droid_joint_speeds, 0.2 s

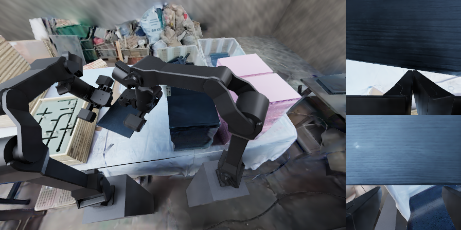R joints 49 102 87 -62 0 -10, 248 60 323, 14 18 -97, 86 -51 3, 60. L joints 6 90 72 -58 17 124, 332 214 323, 25 -27 -93, -82 46 -35, 0. Camera -80 -8 766, 58 -9 -81, -14 -99 0

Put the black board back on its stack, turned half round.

[-0.01, -0.15, -0.03, -0.11, 0.05, 0.15, 0.30, -0.16, 0.02, 0.17, -0.14, -0.03, 0.00, 1.00]
